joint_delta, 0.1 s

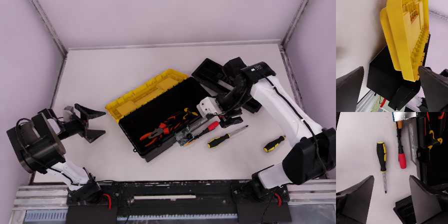R joints 22 82 78 -81 -29 -93, 217 -163 190, -11 47 -87, 90 43 12, 61. L joints 33 93 35 -16 62 -31, 277 297 74, 60 -67 -43, 44 -17 88, 88. Camera -199 -9 956, 51 3 -86, -1 -100 -4

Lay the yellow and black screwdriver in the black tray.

R477541442552492461499 L500500500500500500501
